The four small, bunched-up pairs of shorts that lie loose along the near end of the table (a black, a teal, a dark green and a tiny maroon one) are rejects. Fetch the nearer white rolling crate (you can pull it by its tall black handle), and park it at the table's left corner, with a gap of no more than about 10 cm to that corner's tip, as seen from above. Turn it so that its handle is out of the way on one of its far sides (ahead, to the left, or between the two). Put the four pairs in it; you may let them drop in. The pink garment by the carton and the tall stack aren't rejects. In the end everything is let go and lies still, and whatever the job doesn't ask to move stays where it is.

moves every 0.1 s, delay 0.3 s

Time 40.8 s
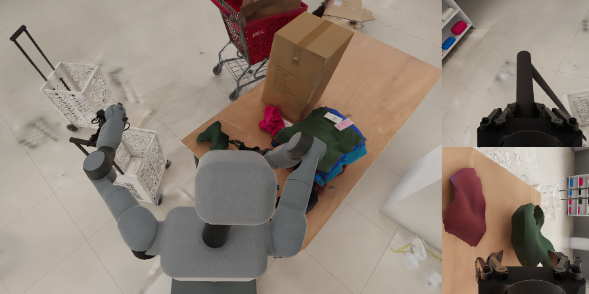C558 R521806444432546557464411530079e588687368 L326780426427567484519542589030e389711350

R489507508 L471500484499515500490
R491506506 L470499484500516501490
R494505503 L479499488500511501490
R495504501 L478499489499511500490
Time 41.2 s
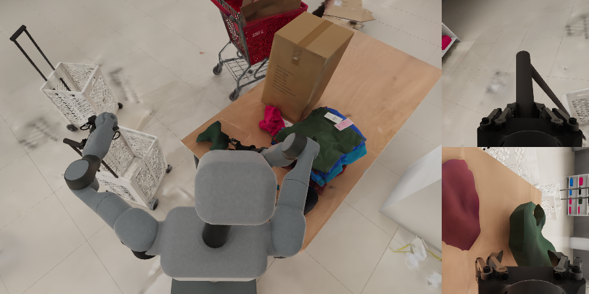C558 R516809449432546557464411529079e585691369 L316781421426567496533542584030e377707338

R495505501 L472499491500515500490
R496504501 L475499488500510500490
R497503499 L472499486499509501490
R499502498 L468499492500513500490
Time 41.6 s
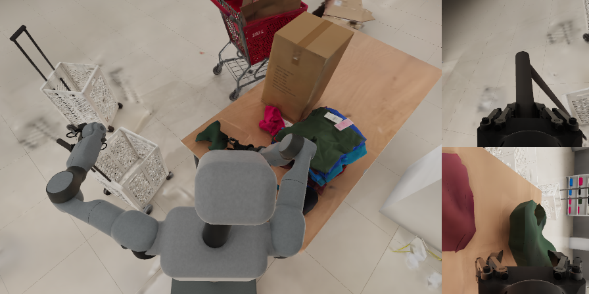C558 R514810451432546557464411529079e583693370 L306781417426567511550542576031e369703324

R499502499 L475499493500510499490
R499502499499500500460 L471499494500509500490
R499502498499500500460 L466499500500512500490e498492495
R499500499500500501460 L471499499500508500490e499492499
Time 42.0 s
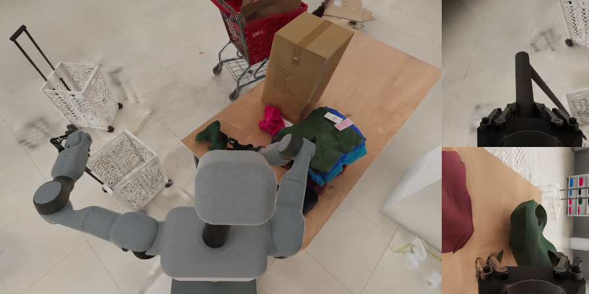C558 R513810451432546557464411529079e582693370 L296781414429567523561542567031e365701315

R500500500500500500460 L474499507500508501490
R501500500500500500463 L474499520500511501490
R501502499500500500474 L483498518500508500490
R501504498499500499490 L498498521501509500490
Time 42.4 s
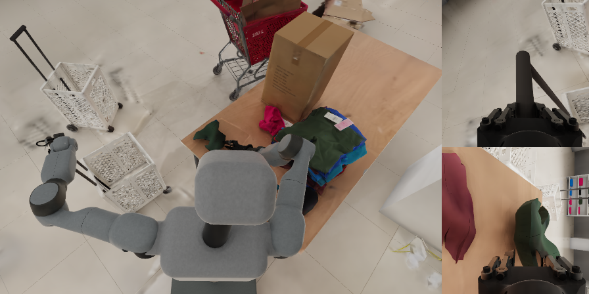C558 R513810451432546556465411530032e582694370 L284781415434567534572542555030e364699313

R501503498499500499490 L507498528501514500490
R501502498500500500490 L507499522500510500490
R501502499e504503498 L516499519501511500490
R501502499 L521499518501516500490
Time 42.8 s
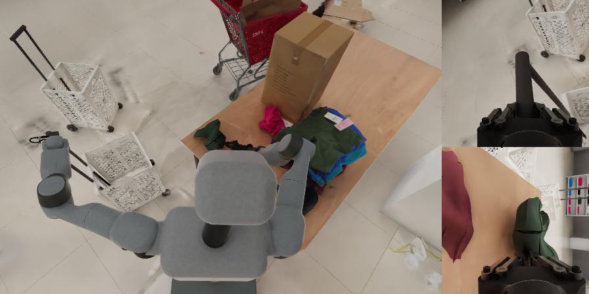C558 R513810451432546557465411529011e582694370 L280781423440567544579542543031e366699319

L524499515500517500490
L524500513500515500490
L519500509500512500490
L515500505500509500490
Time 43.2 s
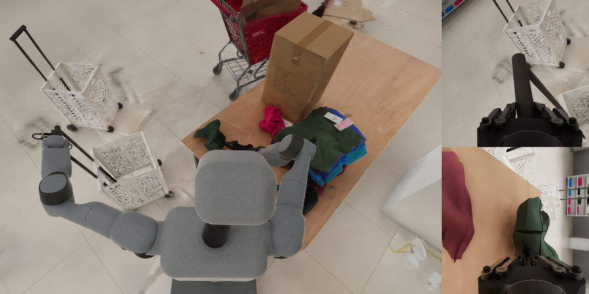C558 R513810451431546557465411529011e583694370 L285780431448566554586542530032e367699321

L511500502500507500490
L509500501500506499490
L508500502500506499490
L506501501500504500490
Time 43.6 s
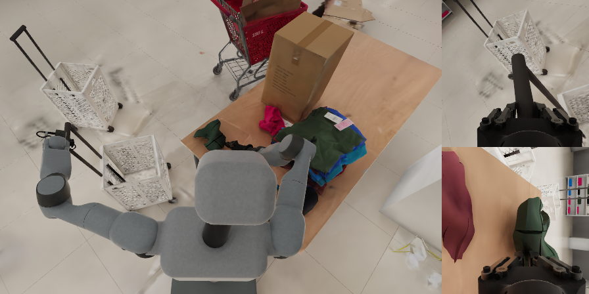C558 R513810451431546557465411529011e583694370 L294780436459566563589543513032e366698319

L505501501500503500490
L504501500500503500490
L505501500500503500490
L505501500500503500490
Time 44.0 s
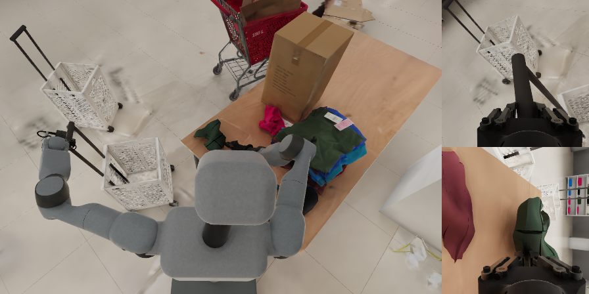C558 R513810451431546557465411529011e583694370 L297780437464566565590542507032e366697318

L506501500500504500490
L506501500500504500490
L503501500
hold
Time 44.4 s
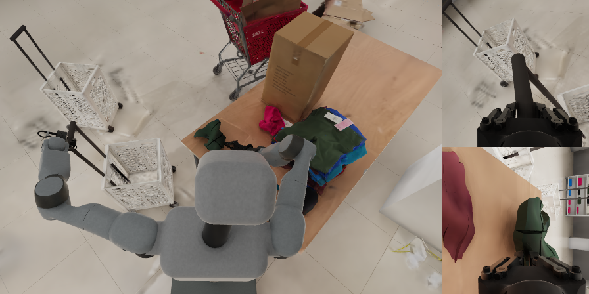C558 R513810451431546557465411529011e583694370 L299780437466566567590543504032e366697317

hold
hold
hold
hold
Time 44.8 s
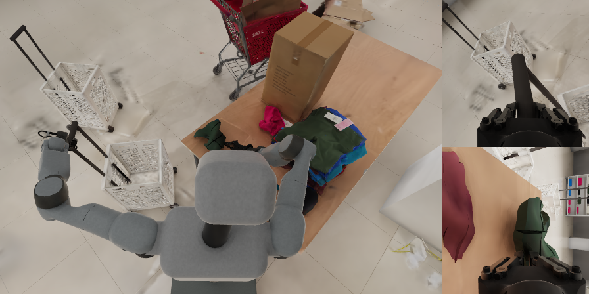C558 R513810451431546557465411529011e583694370 L300780438468566568590543501032e365697317

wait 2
R500497499 L500500495
R500494499 L500500491500502500490
R499489499 L501500485500505500490
R499483500 L502500480500507500490
R499476503 L506500480500511500490
R499471505 L510500483500514500490
R499467505 L514500490500516500490
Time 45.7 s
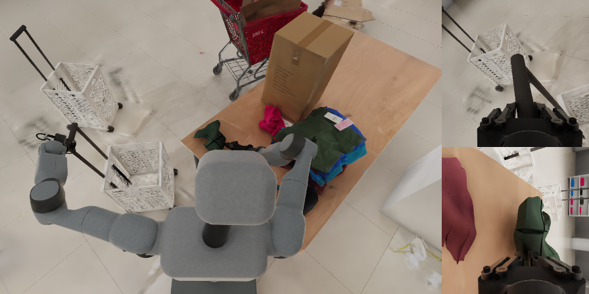C558 R513809449432547556464412531011e584692370 L300780433472566570590542497032e364696313

R498465504 L516500496500516500490
R499462505 L516500500500515500490
R499460505 L515500502500514501490
R499458505 L517500505500514501490
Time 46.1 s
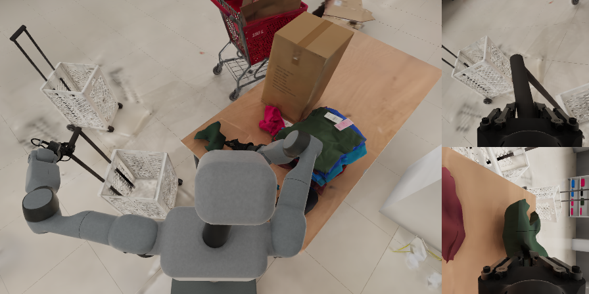C558 R513802448432548555463412531010e586684368 L305780427487566574588542478033e362696307

R498457505 L520500508500515501490
R498457504 L524500513500515501490
R498457504 L527500516500515500490
R498457504 L527500518500513500490
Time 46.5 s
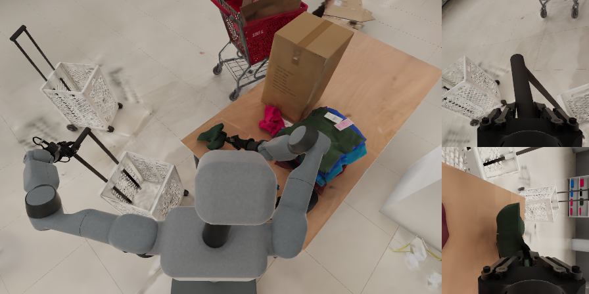C558 R512792447432548555463412531010e588676366 L311780428501566575582543461032e363696309

R498456504 L527501519500511501490
R498457504 L526501519500509500490
R498458504 L527501519500509500490
R498461504 L528501520500508500490
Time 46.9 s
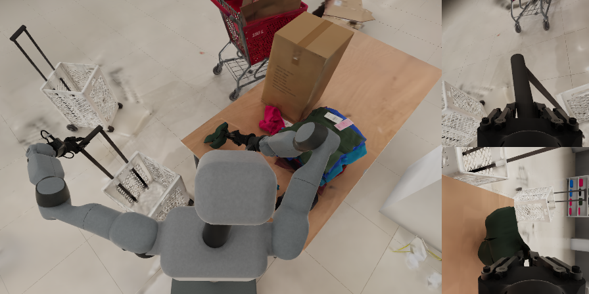C558 R512777446432548555463412531010e591664361 L324780435519566573570543443032e366698319

R498463504 L529501520499507500490
R498467504 L529501520499506500490
R497470504 L530501521500506500490e509508514
R498479504 L530501521500505500490e508507513
